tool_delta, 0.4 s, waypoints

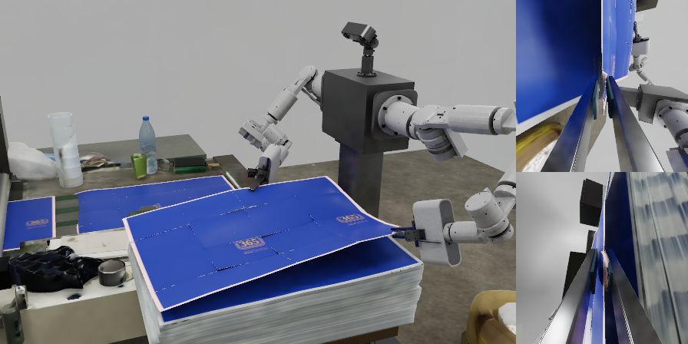R -18 652 1608, -38 19 -90, -12 96 25, 9. L 377 650 1304, -48 39 78, -16 -92 36, 9. Camera 924, 0 34 94, 100 0 0

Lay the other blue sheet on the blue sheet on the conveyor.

R507475496500500498491 L502520495500501501491
